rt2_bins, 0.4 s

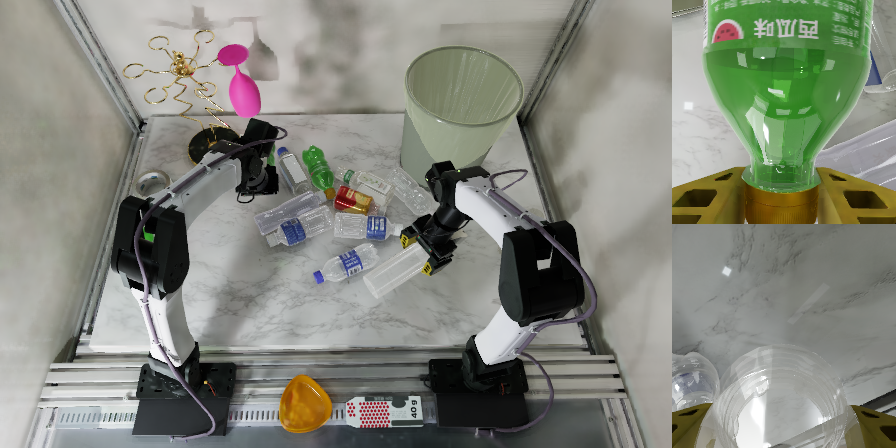R 242 -192 90, -18 32 -93, -84 -54 -2, 57. L 429 168 110, 40 3 -92, 7 -100 0, 28. Camera -164 -10 951, 50 0 -87, -1 -100 -1

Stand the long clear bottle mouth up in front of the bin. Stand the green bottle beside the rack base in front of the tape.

0 128 113 141 107 107 134 208 101 139 154 144 140 107 255
